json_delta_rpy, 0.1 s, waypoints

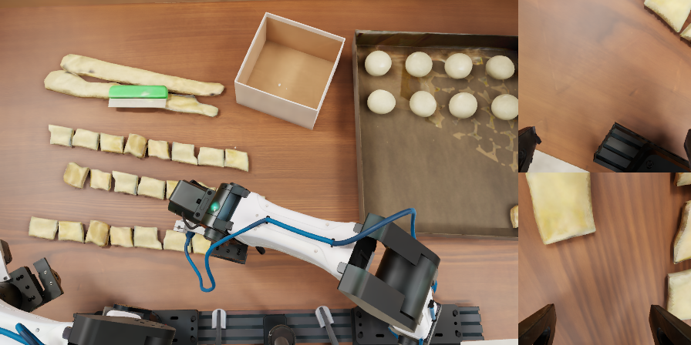R 172 74 58, 1 0 -100, 97 -26 1, 62. L 67 433 128, 17 8 -98, 50 -87 1, 94. Camera 38 27 919, 29 0 -96, -2 -100 -1

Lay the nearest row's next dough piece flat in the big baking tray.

{"right": {"position": {"x": -5.9, "y": 39.4, "z": -6.7}, "rotation": {"roll": -0.3, "pitch": 0.5, "yaw": 2.9}, "grip": 0.67}, "left": {"position": {"x": 0.2, "y": 0.6, "z": 0.2}, "rotation": {"roll": 0.1, "pitch": 0.5, "yaw": 0.1}}}
